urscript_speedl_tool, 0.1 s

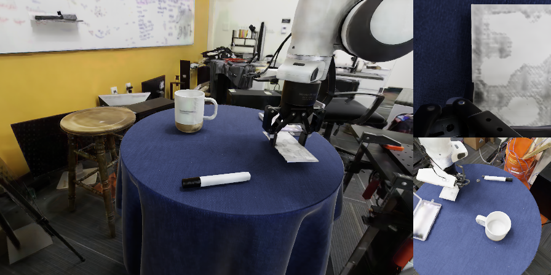R 219 243 460, 1 100 0, 99 -1 10, 74. Camera 269, 2 45 89, 100 -5 0

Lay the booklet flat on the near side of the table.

speedl(in_tool([-0.001, -0.001, 0.026, 0.00, 0.00, 0.00]), a=5)
rq_move(157)
